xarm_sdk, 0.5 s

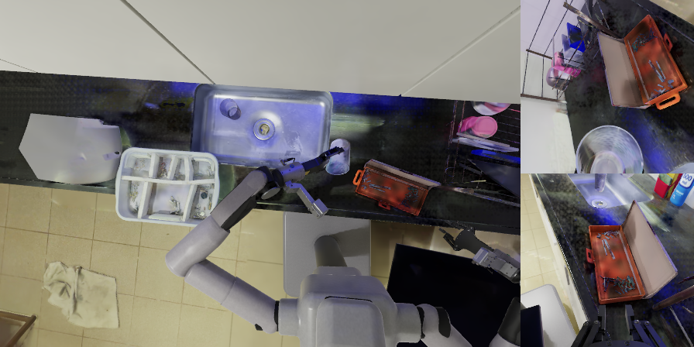R 238 -331 265, 50 68 -53, 84 -53 12, 23. L 460 21 317, 29 -79 -54, -52 35 -78, 65. Camera 436 117 1442, -2 12 -99, -1 -99 -12
right.set_servo_cartesian([237.9, -331.3, 265.0, 167.4, -56.9, 68.5])
right.set_gripper_position(282)
left.set_servo_cartesian([460.3, 20.7, 316.9, -125.0, -18.1, -147.8])
left.set_gripper_position(781)

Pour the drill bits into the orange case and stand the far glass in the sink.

right.set_servo_cartesian([264.5, -300.0, 277.0, 168.5, -54.4, 68.5])
right.set_gripper_position(850)
left.set_servo_cartesian([524.9, 121.8, 305.9, -139.3, -44.7, -106.2])
left.set_gripper_position(280)
